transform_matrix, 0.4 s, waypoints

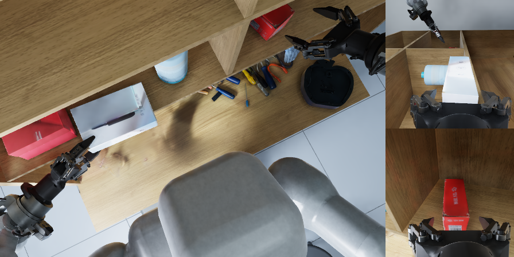R 308 -380 639, 78 26 -57, 31 -95 0, 89. L 284 133 557, 33 -94 0, 0 0 -100, 88. Camera 100 -18 1326, 15 -7 -99, -44 -90 0
right matrix: 0.544 0.313 0.779 0.308 0.179 -0.950 0.257 -0.380 0.820 0.000 -0.573 0.639; gripper: 0.089
left matrix: -0.943 0.004 0.333 0.284 -0.333 0.001 -0.943 0.133 -0.004 -1.000 0.000 0.557; gripper: 0.088

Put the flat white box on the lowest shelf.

right matrix: 0.543 0.317 0.777 0.308 0.179 -0.948 0.262 -0.380 0.820 -0.003 -0.572 0.639
left matrix: -0.943 0.001 0.334 0.255 -0.334 0.006 -0.943 0.135 -0.003 -1.000 -0.005 0.564; gripper: 0.089
